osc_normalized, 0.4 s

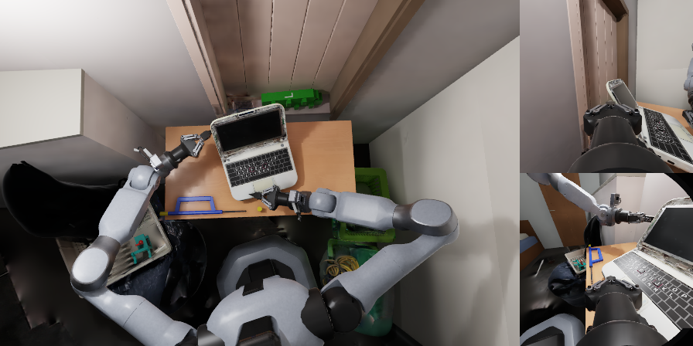R 390 -72 48, 41 77 -50, 88 -47 -1, 0. L 638 -21 178, 32 -95 -5, -95 -32 -1, 0. Camera 284 -81 1363, 13 -4 -99, -31 -95 0

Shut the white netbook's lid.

[0.003, 0.000, 0.002, -0.003, 0.003, 0.002, 1.00, -0.438, 0.007, 0.118, 0.162, 0.064, 0.056, 1.00]
